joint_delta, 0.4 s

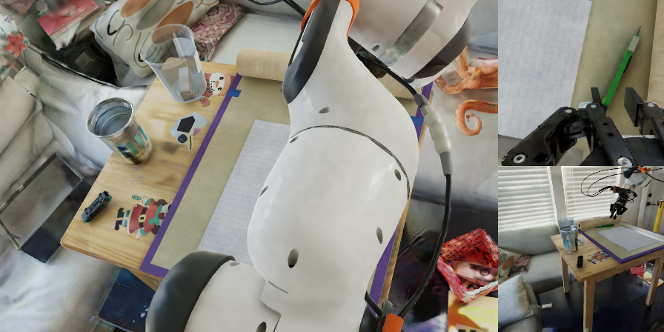R joints -29 32 12 -73 26 99 67, 698 -118 84, 11 54 -84, 99 -4 11, 30. Camera 151 -179 724, 51 26 -82, 13 -97 -22

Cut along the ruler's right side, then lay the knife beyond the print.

R498431490373595622652500
